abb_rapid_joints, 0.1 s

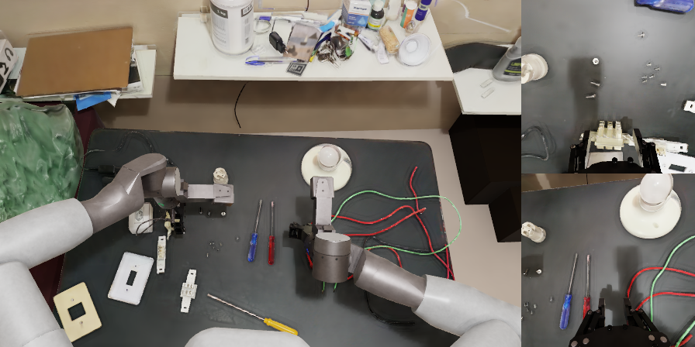R joints 46 51 -69 -122 116 17 -73, 408 -130 101, 51 12 -85, -4 -98 -17, 26. L joints -96 34 121 -87 -38 42 -47, 457 168 60, 4 -4 -100, -100 -2 -4, 62. Camera 48 -16 1198, 42 -1 -91, -2 -100 0
T_ROB_R: MoveAbsJ [45.7,51.1,-69.4,-122.2,116.2,16.6,-72.5], vmax, fine, tool0;
T_ROB_R: g_MoveTo 26.0;
T_ROB_L: MoveAbsJ [-96.3,33.6,121.3,-87.2,-38.1,41.7,-47.4], vmax, fine, tool0;
T_ROB_L: g_MoveTo 61.7;

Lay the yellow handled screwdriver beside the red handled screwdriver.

T_ROB_R: g_MoveTo 26.8;
T_ROB_L: MoveAbsJ [-97.5,32.1,123.2,-84.8,-36.2,38.6,-50.9], vmax, fine, tool0;
T_ROB_L: g_MoveTo 62.2;
